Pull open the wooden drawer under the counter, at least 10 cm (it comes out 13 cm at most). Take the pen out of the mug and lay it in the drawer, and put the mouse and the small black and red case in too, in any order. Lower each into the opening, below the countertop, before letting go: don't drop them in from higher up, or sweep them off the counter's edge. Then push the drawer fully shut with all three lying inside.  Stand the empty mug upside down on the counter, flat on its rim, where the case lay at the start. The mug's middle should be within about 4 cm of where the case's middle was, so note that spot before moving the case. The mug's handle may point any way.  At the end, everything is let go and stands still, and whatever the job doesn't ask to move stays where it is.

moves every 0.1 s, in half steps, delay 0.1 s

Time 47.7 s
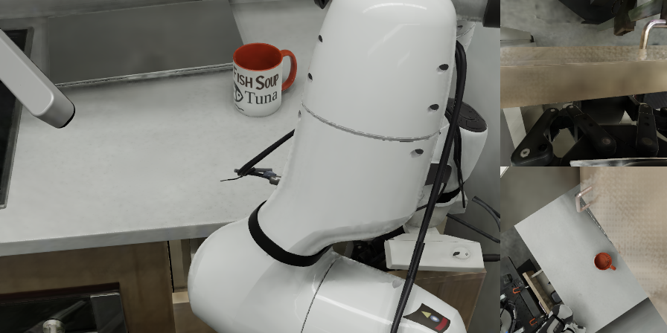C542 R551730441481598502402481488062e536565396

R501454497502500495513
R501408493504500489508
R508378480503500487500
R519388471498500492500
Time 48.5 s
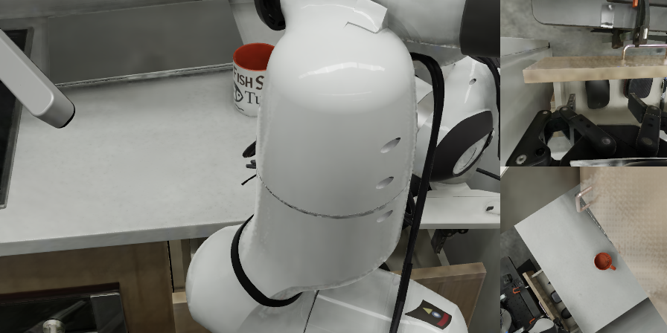C542 R560704434489599500401490488075e525553368

R537494439485500492500
R538504432481500489500
R524502457488500495500
R514526478494502496500
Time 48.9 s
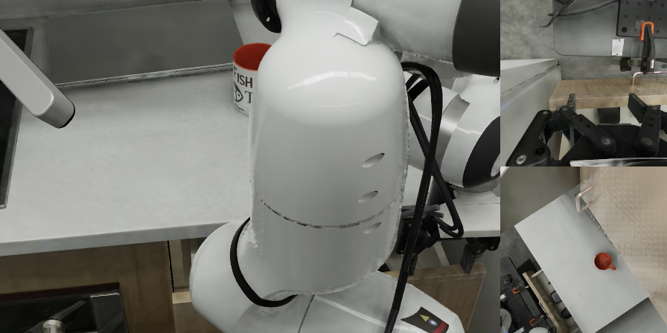C542 R567703423495599490401493489075e526552366

R506556486496500497500
R511572481494500496500
R510544497
R504510513
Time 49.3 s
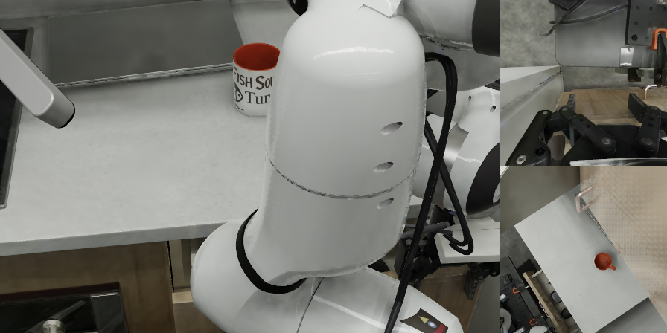C542 R569713420496599486401495489075e531554373

R497496517
R495500512
R497502521
R497502530
